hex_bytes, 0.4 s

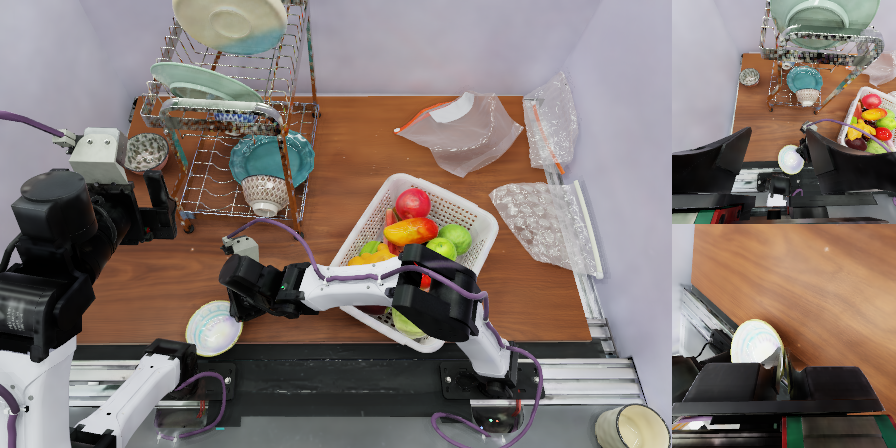R -202 908 308, -61 74 28, 75 43 51, 7. L -284 566 355, 0 42 91, 100 1 0, 86. Camera 954, 1 87 49, 100 -1 0

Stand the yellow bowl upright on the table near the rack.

7FB8017FD7EF8037E9FFF800800800800800800000
